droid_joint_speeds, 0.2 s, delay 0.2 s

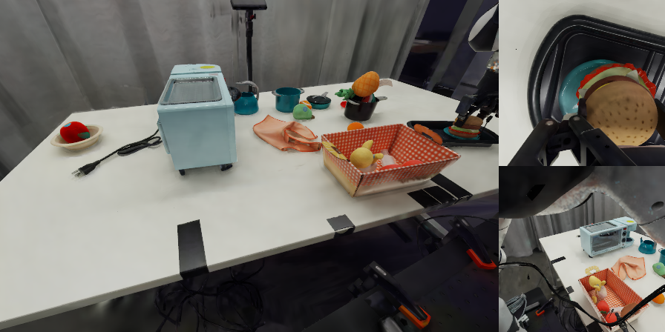R joints -41 39 -13 -97 12 134 -43, 415 -530 57, -1 1 -100, 27 96 1, 64. Camera 141 390 382, 73 -31 -61, -41 -91 -2

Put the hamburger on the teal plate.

[0.00, 0.00, 0.00, 0.00, 0.00, 0.00, 0.00, 0.73]
